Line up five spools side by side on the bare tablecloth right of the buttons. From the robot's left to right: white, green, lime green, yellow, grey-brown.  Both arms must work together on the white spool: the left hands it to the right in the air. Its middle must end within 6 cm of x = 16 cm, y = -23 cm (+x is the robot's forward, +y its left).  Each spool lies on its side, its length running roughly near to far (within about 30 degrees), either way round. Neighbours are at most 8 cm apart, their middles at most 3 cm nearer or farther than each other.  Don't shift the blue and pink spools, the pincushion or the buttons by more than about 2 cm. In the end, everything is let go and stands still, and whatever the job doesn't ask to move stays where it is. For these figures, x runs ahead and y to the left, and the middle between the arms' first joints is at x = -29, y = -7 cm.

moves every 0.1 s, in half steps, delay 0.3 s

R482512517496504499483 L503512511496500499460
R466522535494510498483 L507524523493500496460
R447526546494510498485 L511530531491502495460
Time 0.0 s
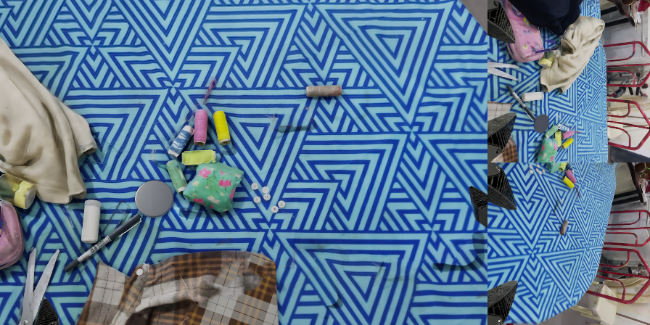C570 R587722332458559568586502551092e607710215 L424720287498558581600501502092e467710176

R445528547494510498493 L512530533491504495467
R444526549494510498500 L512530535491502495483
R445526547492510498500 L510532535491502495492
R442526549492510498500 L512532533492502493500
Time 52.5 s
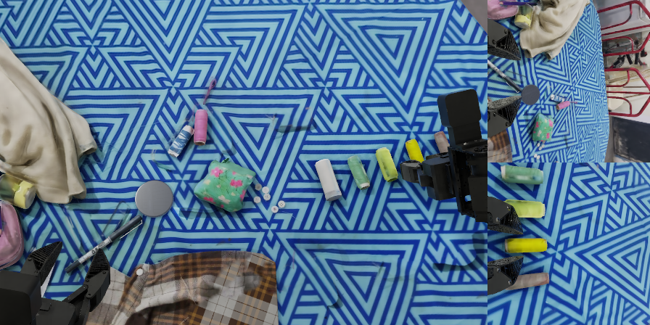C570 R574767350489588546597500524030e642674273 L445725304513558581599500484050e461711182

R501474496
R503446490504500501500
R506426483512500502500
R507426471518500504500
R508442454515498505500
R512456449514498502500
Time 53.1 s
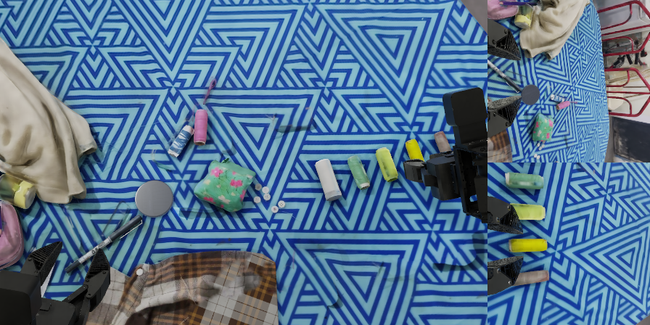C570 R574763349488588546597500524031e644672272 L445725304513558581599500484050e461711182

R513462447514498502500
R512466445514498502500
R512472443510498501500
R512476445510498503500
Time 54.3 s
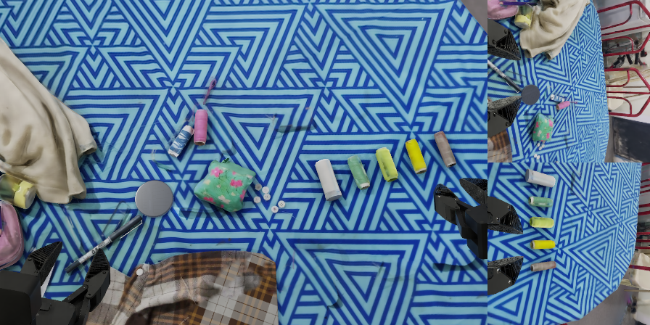C570 R579742332483574565597500524031e657647261 L445725304513558581599500484050e461711182

hold
hold
hold
hold
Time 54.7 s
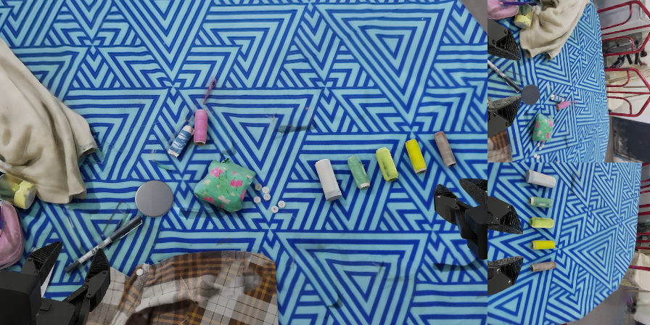C570 R579742332483574565597500525031e657647261 L445725304513558581599500484050e461711182

hold
hold
hold
hold
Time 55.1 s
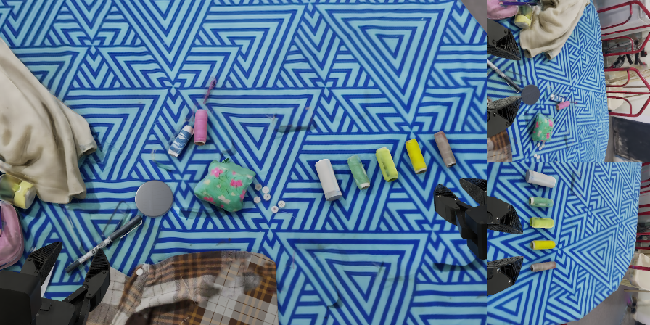C570 R579742332483574565597500525031e657647261 L445725304513558581599500484050e461711182

done
